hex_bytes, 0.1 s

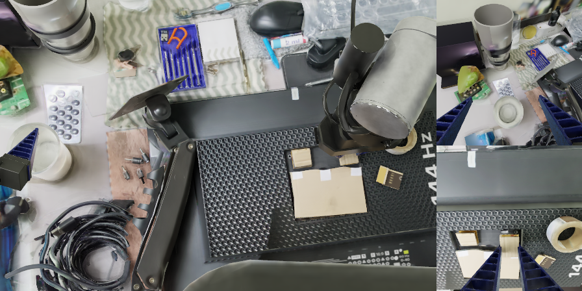R 203 823 194, 0 100 0, 99 0 14, 26. L -286 673 198, 25 61 75, 96 -3 -29, 103. Camera 896, 0 97 24, 100 0 0

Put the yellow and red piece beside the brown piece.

80280682B800800800D00800800800800800800000
